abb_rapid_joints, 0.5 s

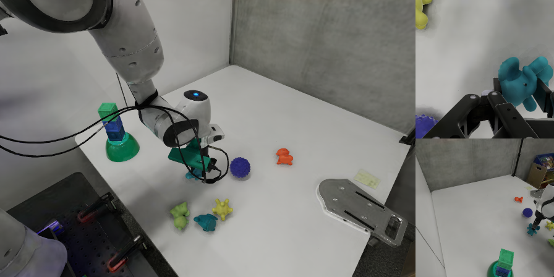R joints 2 40 -2 -127 6 165 -26, 522 -9 65, -1 0 -100, -36 93 1, 42. Camera 177 -394 723, 52 51 -68, 70 -72 0
MoveAbsJ [1.8,39.9,-2.0,-126.7,6.3,165.5,-26.4], vmax, fine, tool0;
g_MoveTo 42.3;

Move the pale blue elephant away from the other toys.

MoveAbsJ [2.0,41.2,-2.2,-126.0,6.4,166.7,-25.1], vmax, fine, tool0;
g_MoveTo 1.4;
